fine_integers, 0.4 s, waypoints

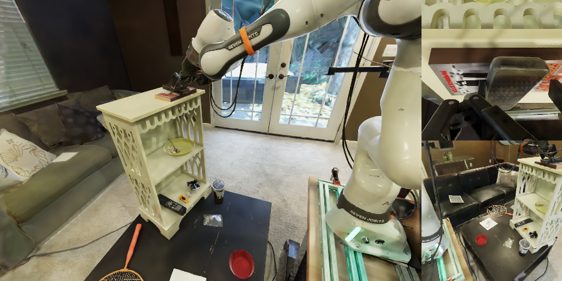R 739 -87 777, 69 -11 -72, 16 99 0, 70. Camera 255 544 967, 40 -76 -52, -89 -44 -4
73858,-8653,77681,1962,23672,-779,7003

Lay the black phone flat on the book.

69002,-7902,83193,1966,23681,-771,6990
